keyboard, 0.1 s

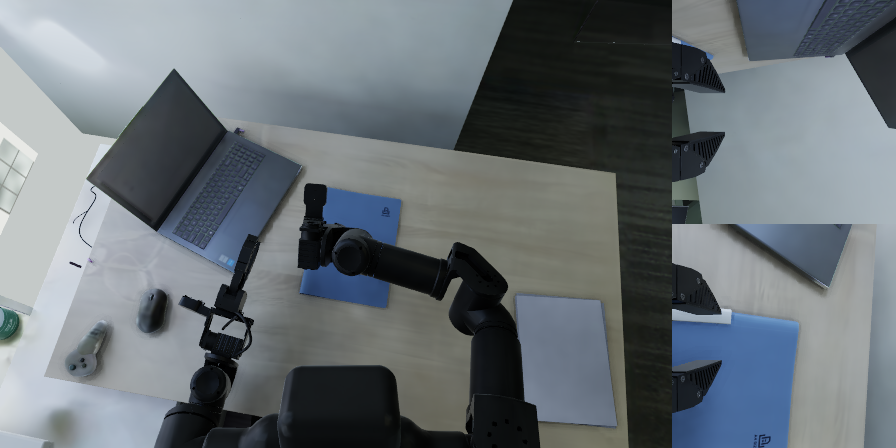R -51 1154 443, 4 88 48, 100 0 -8, 47. L -220 1088 381, 29 -2 96, 12 -99 -6, 40. Camera 1228, -2 93 37, 100 2 0

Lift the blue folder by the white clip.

R> a4 f2 w1 e1 x2 L> s1 l1 x2
